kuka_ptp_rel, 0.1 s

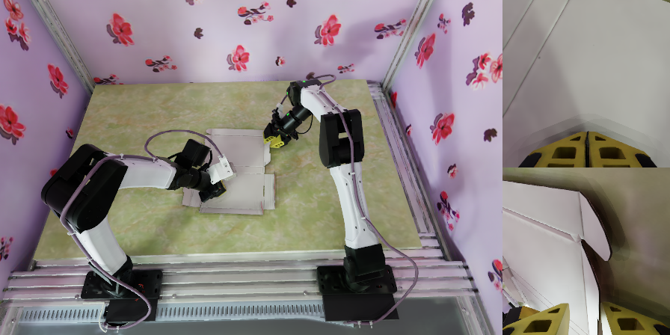R joints 11 151 131 -74 -41 11, 456 -100 21, -19 63 -75, -8 -77 -63, 19. L joints -33 100 46 -4 19 31, 285 53 15, 22 -53 -82, -93 -37 -2, 0. Camera -181 -34 848, 54 0 -84, -2 -100 -1

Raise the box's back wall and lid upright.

R: PTP_REL {A1 -0.17, A2 0.17, A3 0.01, A4 0.01, A5 -0.23, A6 -0.42}
R: GRIP(7.2)
L: PTP_REL {A1 -0.03, A2 -0.02, A3 -0.06, A4 0.11, A5 -0.01, A6 -0.02}
